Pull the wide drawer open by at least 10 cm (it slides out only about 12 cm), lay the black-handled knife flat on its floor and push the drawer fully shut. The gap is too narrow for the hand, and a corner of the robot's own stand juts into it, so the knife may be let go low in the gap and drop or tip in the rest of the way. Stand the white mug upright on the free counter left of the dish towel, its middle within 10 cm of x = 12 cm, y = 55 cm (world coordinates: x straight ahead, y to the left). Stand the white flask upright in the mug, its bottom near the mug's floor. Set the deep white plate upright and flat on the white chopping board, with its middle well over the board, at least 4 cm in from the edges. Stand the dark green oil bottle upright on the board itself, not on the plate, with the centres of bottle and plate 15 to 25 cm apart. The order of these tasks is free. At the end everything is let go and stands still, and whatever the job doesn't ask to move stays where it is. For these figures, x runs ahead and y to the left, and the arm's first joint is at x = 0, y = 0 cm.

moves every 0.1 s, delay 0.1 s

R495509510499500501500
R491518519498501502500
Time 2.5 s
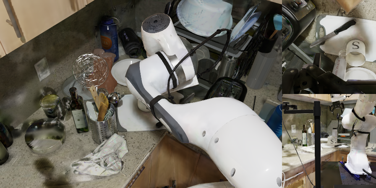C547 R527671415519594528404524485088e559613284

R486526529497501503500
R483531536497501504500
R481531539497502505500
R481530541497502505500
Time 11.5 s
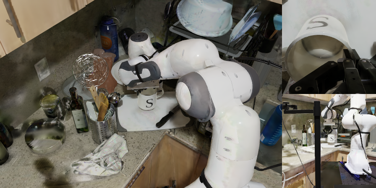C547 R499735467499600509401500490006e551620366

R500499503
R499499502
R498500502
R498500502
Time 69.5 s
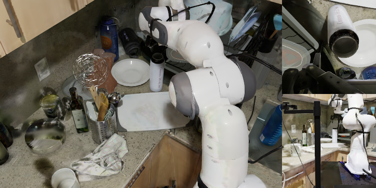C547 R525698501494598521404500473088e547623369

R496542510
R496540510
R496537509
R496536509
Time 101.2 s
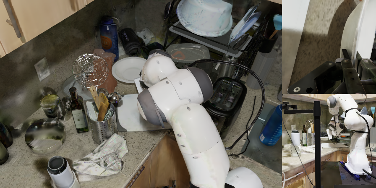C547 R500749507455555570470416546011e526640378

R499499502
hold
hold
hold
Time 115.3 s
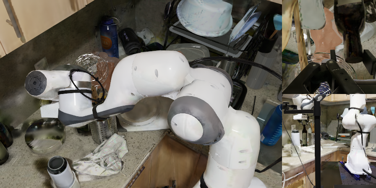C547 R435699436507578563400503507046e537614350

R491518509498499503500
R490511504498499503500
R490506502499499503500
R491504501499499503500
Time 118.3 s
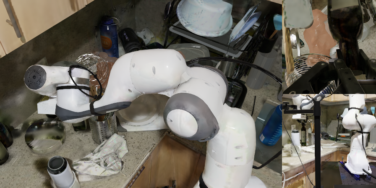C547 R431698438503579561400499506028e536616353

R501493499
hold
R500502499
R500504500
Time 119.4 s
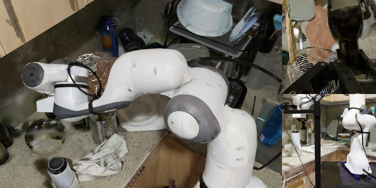C547 R431695438504579561400501506028e536615352

hold
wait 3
R496491490501496501490
R493483479501492501490
R491475468501488501490
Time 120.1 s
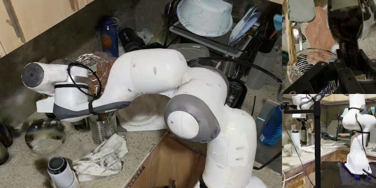C547 R431695437504579561400501505028e536615351

R493470461501486501490
R500471456501485500490
R506474454502484500490
R513481454502484499490
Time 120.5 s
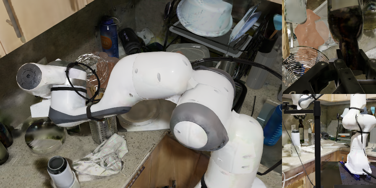C547 R425688426494580559400499491028e538612343

R518487454503484500490
R522490454503484500490
R524492455504485500490
R529491458504485500490
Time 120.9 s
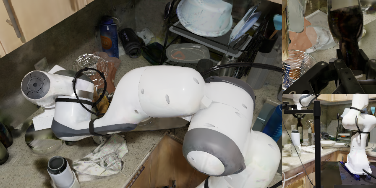C547 R426686411484581556403499474028e543607328

R533489461505486501490
R540488466504487502490
R545487471504488502490
R551488479504490503490
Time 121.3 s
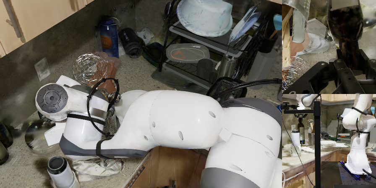C547 R433686398477581553409501460028e550606311

R554489486504492503490
R555491492503494503490
R556493496503495503490
R554494497503496504490
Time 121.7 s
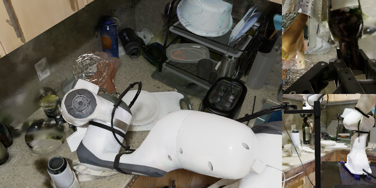C547 R447685394473581552412502452028e561608298

R553494498502496504490
R552494498502496504490
R552494498502495504490
R551494501502495505490
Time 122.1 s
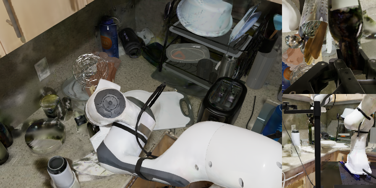C547 R462685394472581552414503449028e572611291

R550494503502496505490
R549495507502496505490
R547495510502496504490
R544495514502496504490
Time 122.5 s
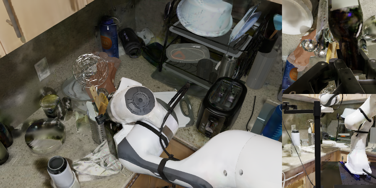C547 R477685396470581551416502446028e583616286

R542495517501497504490
R539496522501497504490
R537496526501498504490e519507502
R535496531501499504490e513502507
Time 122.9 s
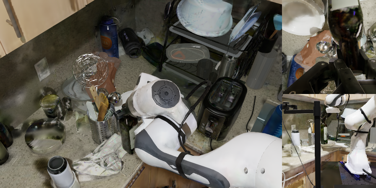C547 R490685401468580550417502444028e589620283

R533496535502499503490
R530496538502499503490
R528496541503499502490
R528496545503500502490
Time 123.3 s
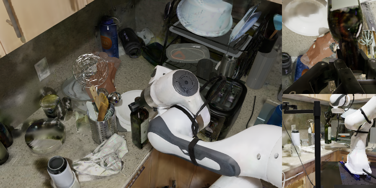C547 R500686409466581549418499443028e592620285

R528496548503500501490
R528495550503501501490
R528494551503501500490
R528495552503501500490
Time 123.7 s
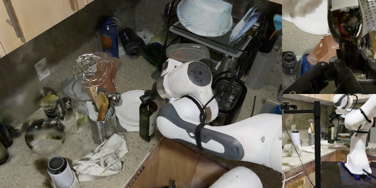C547 R509687419465580548418498443028e592618289

R529495552
R528495552
R527495551
R524495551
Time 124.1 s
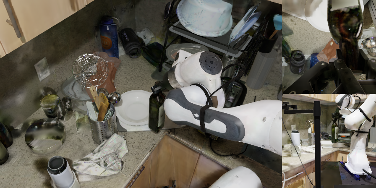C547 R519687431465580549418499443028e591615296

R523495551
R523495551
R523495551
R524495551
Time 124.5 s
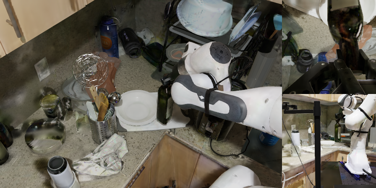C547 R528687442465580549418499443028e591612304

R524495551
R523498551
R523500551
R517508546
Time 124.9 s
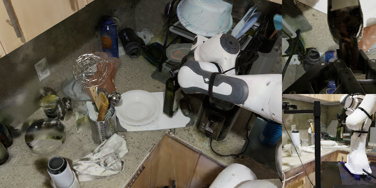C547 R537688454465580549418499443028e591611313

R512514541
R505511532
R501513525503501499490
R499512521503501500490
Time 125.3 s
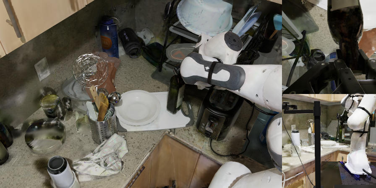C547 R541693462464580548418498442028e589610322

R499508518503502500490
R499507515503502500490
R499505514503502500490
R499504512504501500490
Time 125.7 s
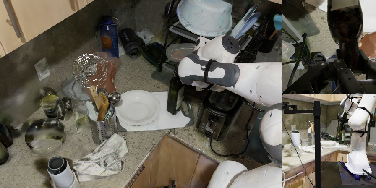C547 R541698464465580548418498442028e588610326

R499502511504501500490
R499501510504501500490
R498502509503502501490
R498504509503502501490
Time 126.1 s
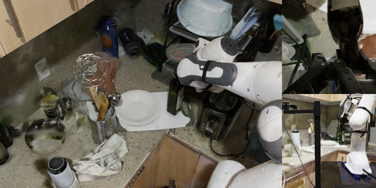C547 R541701465465580548418499442028e587610328

R498505508503502501490
R498503508504501500490
R499500508504501500490
R499498508504501500490
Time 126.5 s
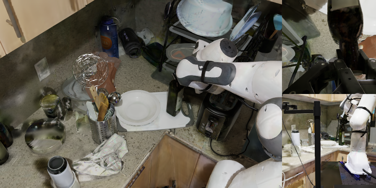C547 R541703465465580548418499442028e587610329

R499498507503502500490
R499498507503502501490
R499498507503502501490
R499498506
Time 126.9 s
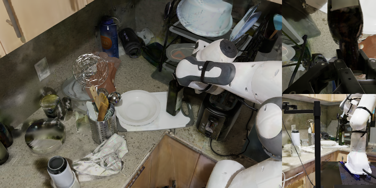C547 R541703465465580549418499443028e587610329

R499498504
R500498502
R500498501
hold
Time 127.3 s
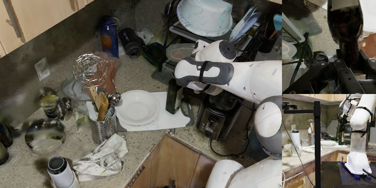C547 R541702467465579551418500443028e586610330

hold
hold
R500499500500500500526
R500499500500500500526
R500499500500500500526
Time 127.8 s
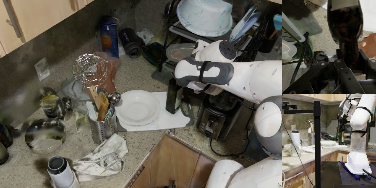C547 R541702467465578551417500444031e586610330

R499502498499499500518
R499507494498499499508
R499509493497499499500
R499509493497499499500
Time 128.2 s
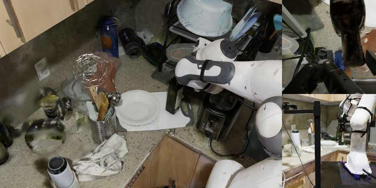C547 R541700468465577553417501444053e587610330

R499509494497499499500
R500507495
R501504497
R502502499
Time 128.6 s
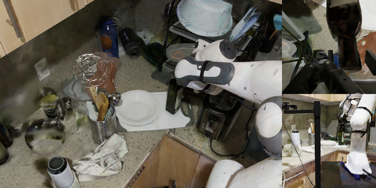C547 R540702467464578551418500443053e587610330

R502501500
R506492495
R510483490
R513471486
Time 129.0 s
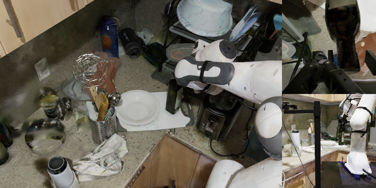C547 R541701466465579550418500443053e587610329

R513462483
R513448479
R513438477501502503500
R510450483501502503500
